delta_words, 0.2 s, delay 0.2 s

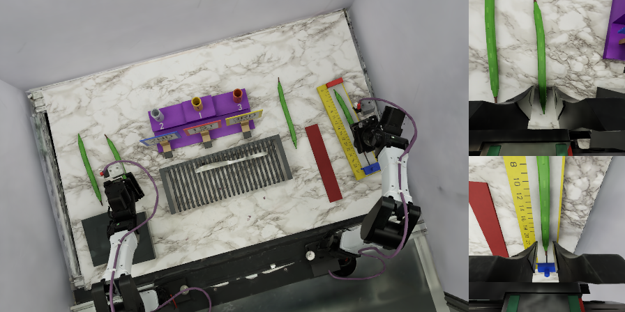R 421 1300 199, -12 93 34, 93 -1 37, 35. L -358 1324 55, -27 70 66, 92 -1 38, 41. Camera 1342, 0 99 11, 100 0 0

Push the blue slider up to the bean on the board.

R right 1 down 5 near 2 tipnear 1 open 1 L right 0 open 1
